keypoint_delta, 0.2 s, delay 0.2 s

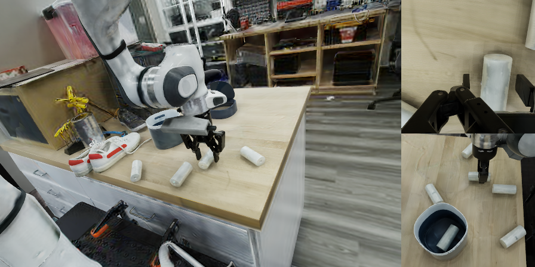R -69 408 582, -1 100 -1, -90 0 45, 58. Camera 433, -11 48 87, 98 22 0

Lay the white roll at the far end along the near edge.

R500508505505500500499500508
